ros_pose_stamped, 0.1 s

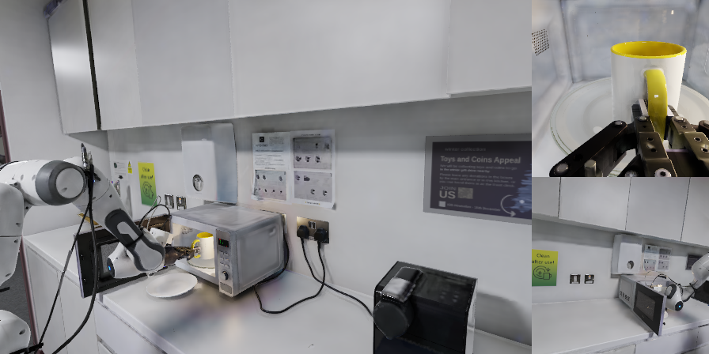R 708 163 119, 99 -9 -13, -9 -100 0, 14. Camera -82 -803 580, 79 59 -14, 60 -80 -4
pose: {position: {x: 0.7076, y: 0.1627, z: 0.1193}, orientation: {x: 0.750, y: -0.034, z: 0.660, w: 0.029}}
gripper: {position: 0.0141}

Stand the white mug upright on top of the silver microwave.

pose: {position: {x: 0.7035, y: 0.1598, z: 0.1280}, orientation: {x: 0.743, y: -0.034, z: 0.667, w: 0.030}}
gripper: {position: 0.0000}
